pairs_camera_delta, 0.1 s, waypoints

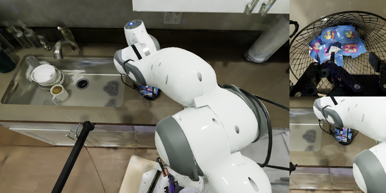R 18 -107 872, 17 48 86, 26 -87 43, 70. Camera 813, 0 -47 -88

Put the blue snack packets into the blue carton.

position x=-2 y=-6 z=+8 rotation rx=+1.6 ry=+1.2 rz=+0.5 grip=+1
